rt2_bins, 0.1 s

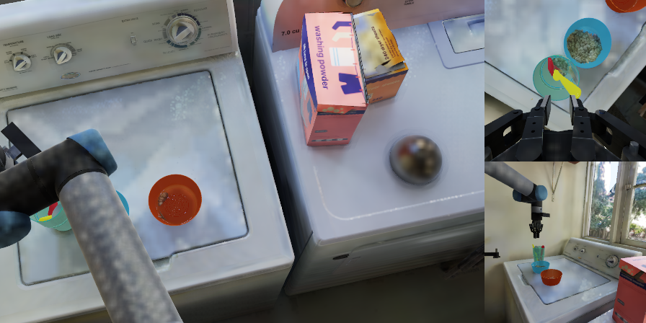R 545 328 235, 1 0 -100, -82 -58 -1, 25. Camera 151 -12 1274, 35 -7 -94, -19 -98 0

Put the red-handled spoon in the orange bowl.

0 128 127 128 128 128 128 180
